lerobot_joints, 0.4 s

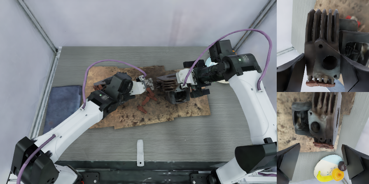R joints 9 103 108 -75 -26 -94, 391 -198 230, 23 49 -84, 90 21 37, 86. L joints -34 95 74 -26 -20 47, 399 135 169, 72 -8 -69, -67 -32 -67, 64. Camera 38 21 842, 44 1 -90, 1 -100 -1
{"right_j1.pos": 9.1, "right_j2.pos": 102.7, "right_j3.pos": 108.2, "right_j4.pos": -75.3, "right_j5.pos": -26.4, "right_j6.pos": -94.2, "right_grip.pos": 100, "left_j1.pos": -34.3, "left_j2.pos": 94.6, "left_j3.pos": 73.6, "left_j4.pos": -26.1, "left_j5.pos": -20.3, "left_j6.pos": 46.9, "left_grip.pos": 73}

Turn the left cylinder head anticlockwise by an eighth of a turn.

{"right_j1.pos": 12.4, "right_j2.pos": 105.1, "right_j3.pos": 105.9, "right_j4.pos": -68.5, "right_j5.pos": -24.3, "right_j6.pos": -89.8, "right_grip.pos": 99, "left_j1.pos": -34.1, "left_j2.pos": 94.8, "left_j3.pos": 73.8, "left_j4.pos": -26.9, "left_j5.pos": -20.3, "left_j6.pos": 47.1, "left_grip.pos": 100}
